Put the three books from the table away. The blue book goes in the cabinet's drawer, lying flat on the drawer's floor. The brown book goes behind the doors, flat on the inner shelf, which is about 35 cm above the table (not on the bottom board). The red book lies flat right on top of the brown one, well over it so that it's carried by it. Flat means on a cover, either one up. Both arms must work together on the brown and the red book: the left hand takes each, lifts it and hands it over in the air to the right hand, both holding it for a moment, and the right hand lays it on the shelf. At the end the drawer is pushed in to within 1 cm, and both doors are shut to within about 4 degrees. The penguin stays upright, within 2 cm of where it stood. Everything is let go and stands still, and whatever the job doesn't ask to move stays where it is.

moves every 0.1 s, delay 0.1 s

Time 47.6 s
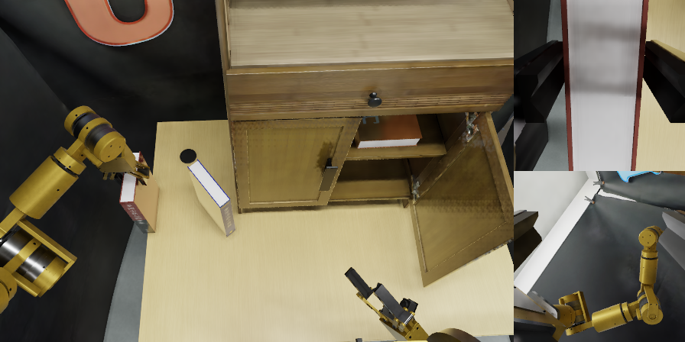C563 R545698292439441553467580551080e639698253 L411762376499599514600501501038e378684307

L501500500500500500463
L501500500500500500463
L500500500500500500463
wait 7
L500491500
L500483500
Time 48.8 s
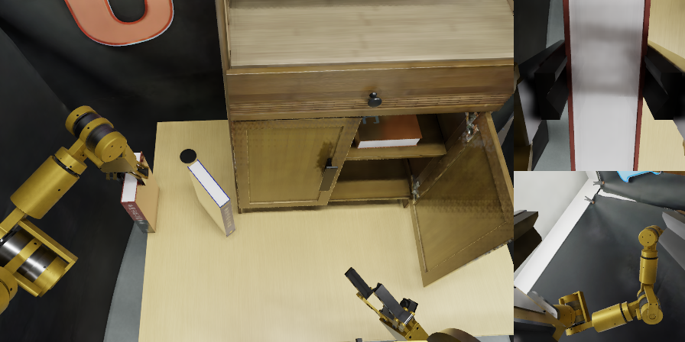C563 R545698292439441553467580551080e639698253 L411761376499599513600501501038e378683308

L500466501
L500451502
L504446500501502498490
L507446496501503496490
L511449486499505493490
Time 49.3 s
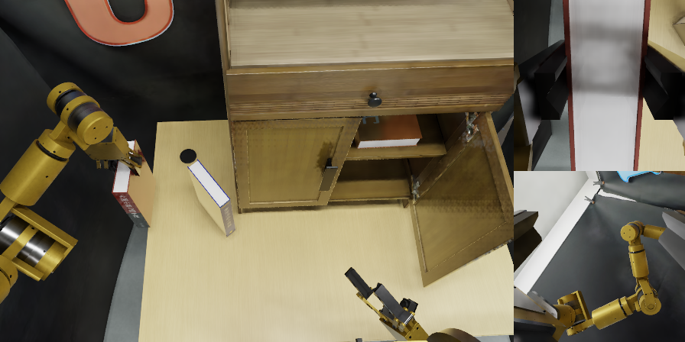C563 R545698292439441553467580551080e639698253 L412738373502599512600498498038e378678313

L516451480498508490490
L518453476498509490490
L518453477499509489490
L518453476498509489490
L518453475498508489490
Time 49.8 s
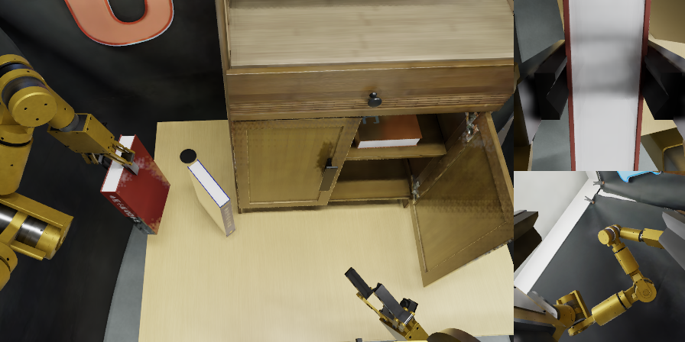C563 R545698292439441553467580551080e639698253 L420713359521598505596480483038e378672318

L519454477498508489490e494481513
L518456477498509490490e490478514
L509467485500506494490
L507478491500503496490
L504489496500502497490e490493503
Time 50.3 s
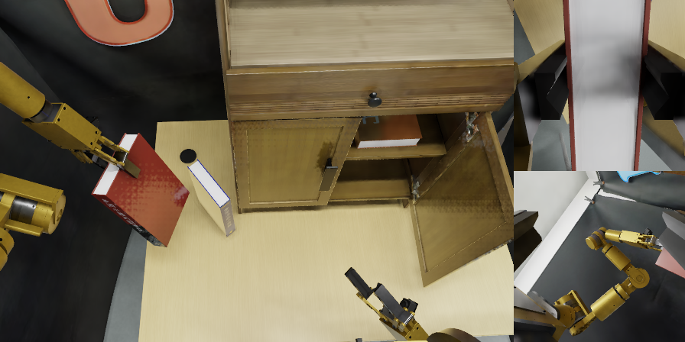C563 R545698292439441553467580551080e639698253 L427695348535594498590466472038e378665323

L502496500e488496501
L496500501
hold
hold
L511498498499502498490e503498501
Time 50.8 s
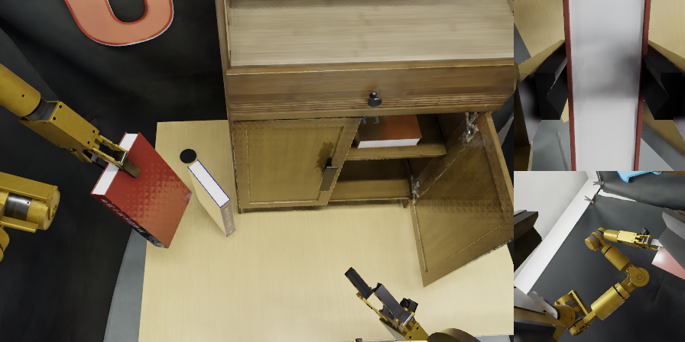C563 R545698292439441553467580551080e639698253 L428694348537593498589464471038e378662324

L539492492498509494490e511494503
L573484483496517488490e522490506
L596475473494522483490e531486507
L608465464493522479490e537482506
L609458460492520478490e539480504
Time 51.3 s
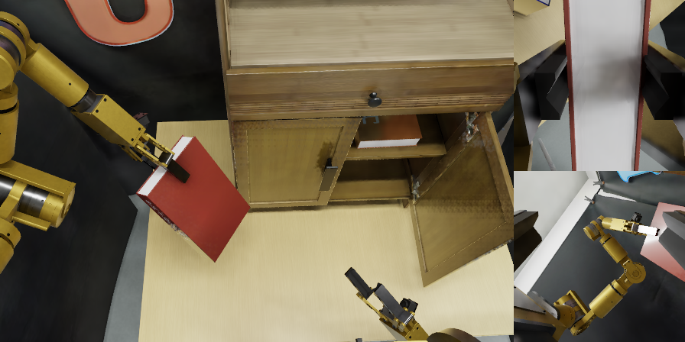C563 R545698292439441553467580551080e639698253 L462685340553582480569444453038e386658326

L601457460492517480490e539479503
L585460467493511483490e534480501
L564468475495507487490e526485499
L538480485497504492490e516490499
L514493495499501498490e507495500
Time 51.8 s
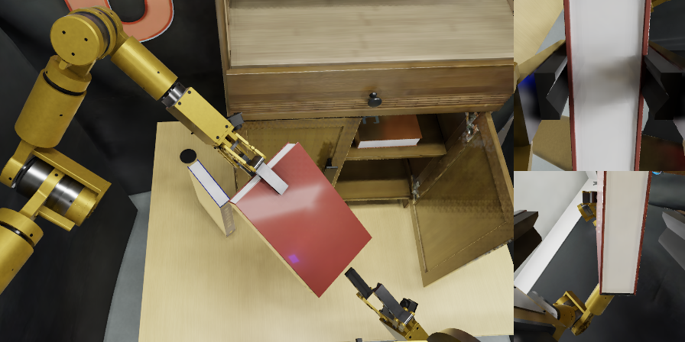C563 R545698292439441553467580551080e639698253 L509664323570557457533421449038e402650327

L502499499
hold
hold
hold
R491494507e502499504
R473482521e501499513
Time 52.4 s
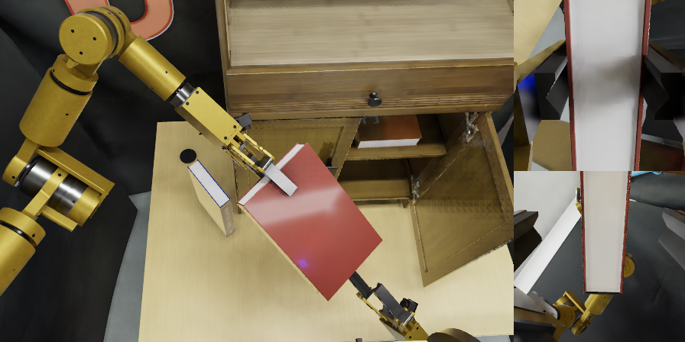C563 R544697292439441553467580551080e639698254 L510664323570558457533421448038e404649327

R463470529e500499520
R470472522500499501500e499499517
R489485508e500500508
R499496501
hold
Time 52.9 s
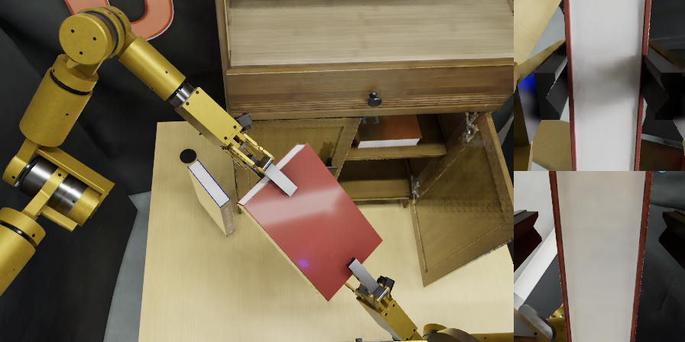C563 R532687301439441552466579550080e638698260 L510664323570558457533421448038e404649327

hold
hold
R500500500500500500460
R500500500500500500460
R500500500500500500460
R500500500500500500460
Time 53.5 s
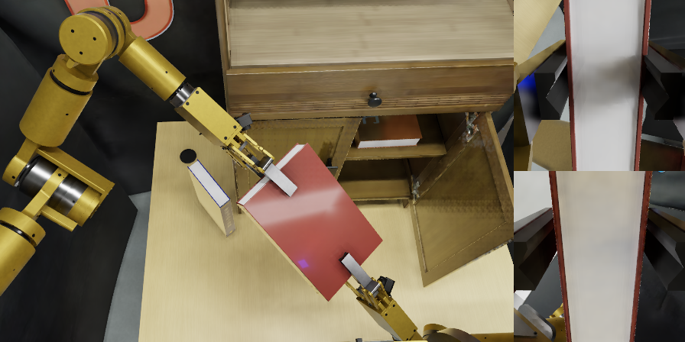C563 R532687301439440552466579550038e638698260 L510664323570557457534421449038e404649327

R500500500500500500463
R500500500500500500463
R500500500500500500463
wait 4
L500500500500500500540
L500500501500500500540
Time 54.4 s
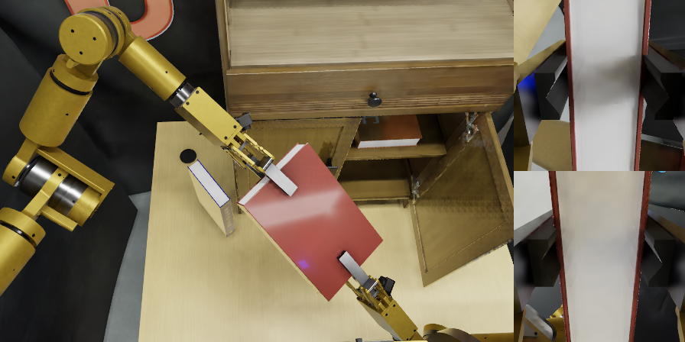C563 R532687301439441552466579550038e638698260 L510664323570557457533421449040e404649327

L500500500500500499538
L500500500500500500519
hold
hold
hold
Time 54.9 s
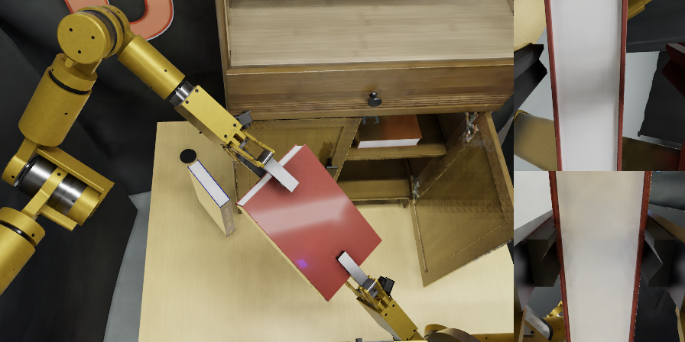C563 R532689302438442553467580550038e639698259 L510663323570557457533421449079e404649327

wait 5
R506498501499503501490e502500495
R523496504496510501490e508497483
R545495506491518500490e518492469
R563498506486524499490e525487458
R575504505483527496490e527481454
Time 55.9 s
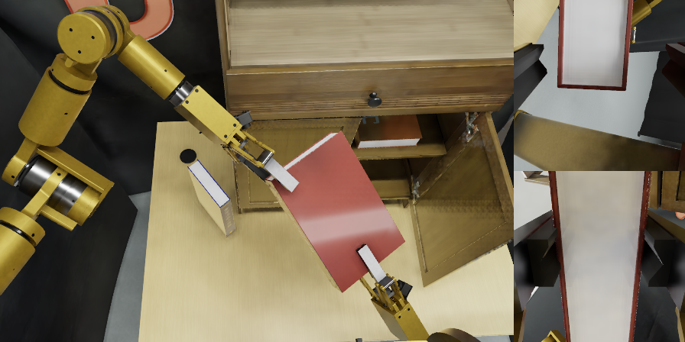C563 R549686305455448573479585548038e645695249 L510663323570557457533421449079e404649327

R578512503482527493490e527477454
R573515499482524492490e523475460
R559514496484519492490e519478469
R536510495490511495490e512485482
R513505497496503498490e505494493
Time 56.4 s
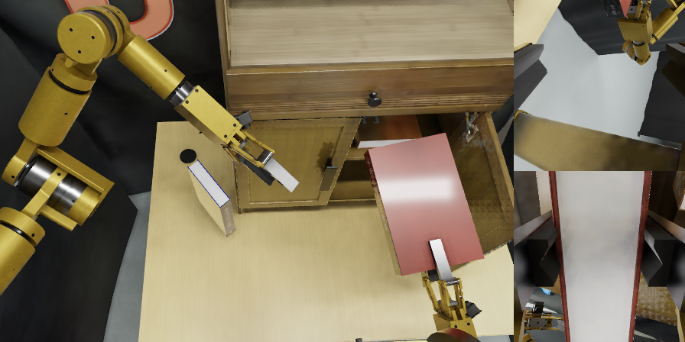C563 R583692306484476596507597525038e655685232 L510663323570557457533421449079e404649327

R502501499
hold
hold
hold
R500503506500501500490e498502502
R501510522498503499490e497505509
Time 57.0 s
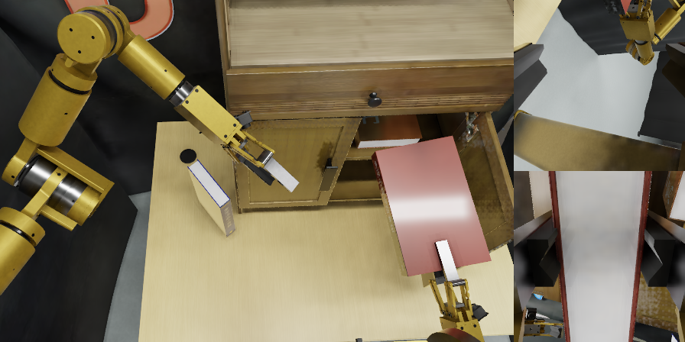C563 R584693307484477596508597524038e656685233 L510663323570557457533421449079e404649327

R503517542496504498490e497509519
R505520559496505499490e496511527
R505520571495506500490e494512533
R504517577494506502490e493512538
R502512578494505504490e493510541
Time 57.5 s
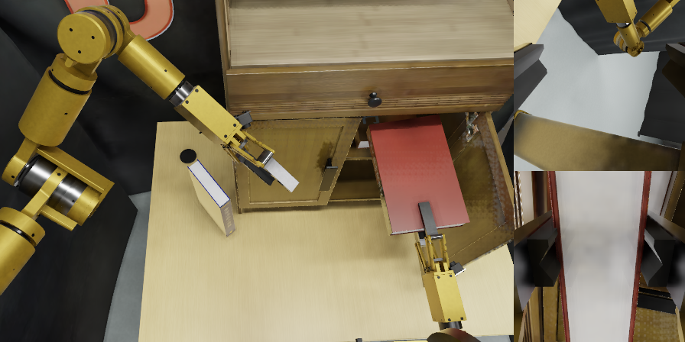C563 R586706338494490599511599511038e653689245 L510663323570557457533421449079e404649327

R499506575494503506490e494506541
R496500567495501507490e495503538
R494495556496500506490e495501533
R493493541497500505490e496500525
R495492524499500504490e497500515
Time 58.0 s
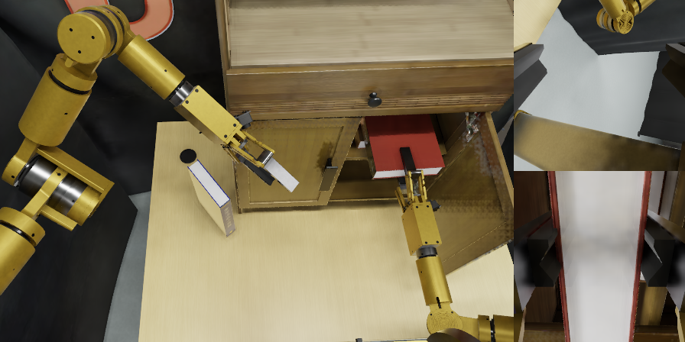C563 R584710368497501600501600499038e650692261 L510663323570557457533421449079e404649327

R498495510e500499506
R500498503
hold
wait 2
R500501500
hold
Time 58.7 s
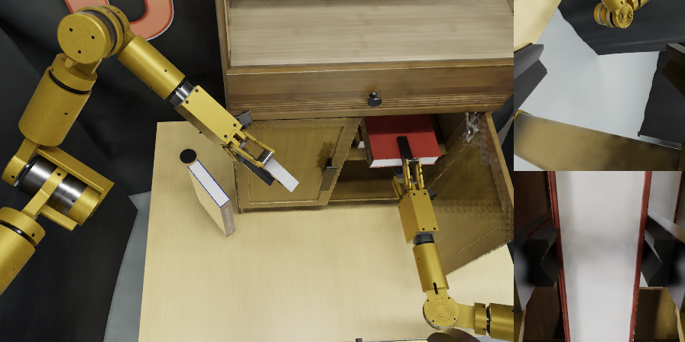C563 R583708372497501600499600499038e650692264 L510663323570557457533421449079e404649327

R500502500
R500503500
R500503500
R500503500
R500503500
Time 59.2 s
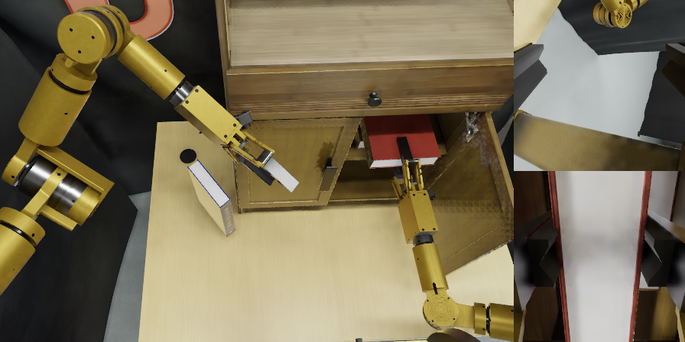C563 R583709373496501600499600499038e650692264 L510663323570557457533421449079e404649327

R500503500
R500503499
R500503499
R500503500
R500502500
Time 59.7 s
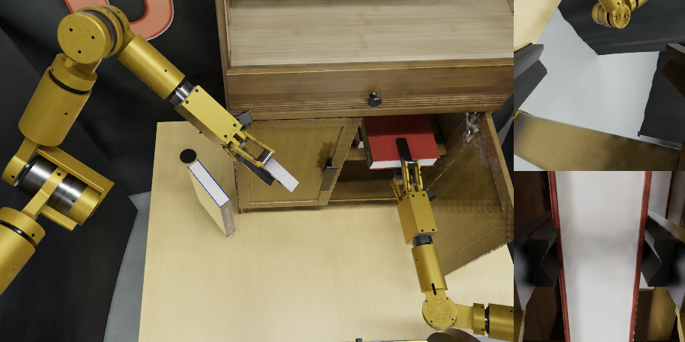C563 R583710373497501600499600499038e649692264 L510663323570557457533421449079e404649327

R500502500
R500503500
R500503499
R500503500
R500504500e500499504
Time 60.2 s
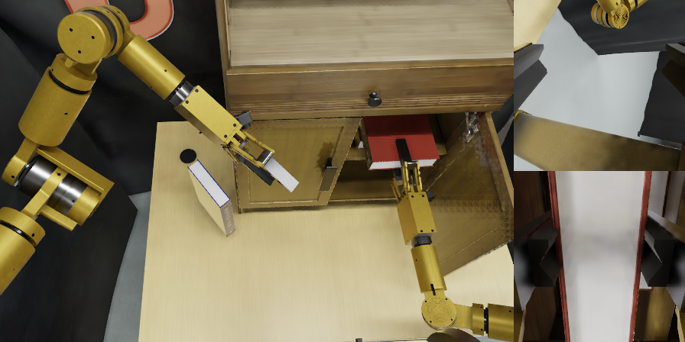C563 R583711373497501600499600499038e649692264 L510663323570557457533421449079e404649327

R500504499
R500500500
hold
hold
hold
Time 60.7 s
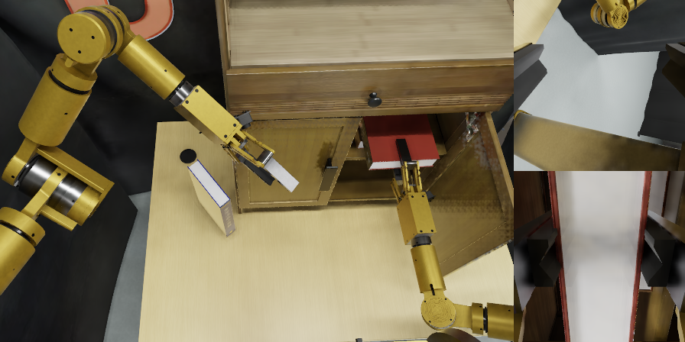C563 R583711373497500600499600500038e649692265 L510663323570557457533421449079e404649327

hold
R499501500500500500540
R499501500500500500540
R500500500500500500539
R500500500500500500521
R500500500500500500506
hold
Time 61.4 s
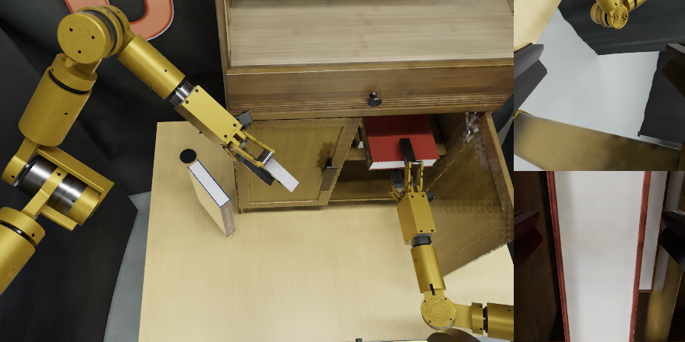C563 R583711373497500600499600500079e649692265 L510663323570557457533421449079e404649327

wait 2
R500499494
R500498488
R500499486
R500499486
R500499486
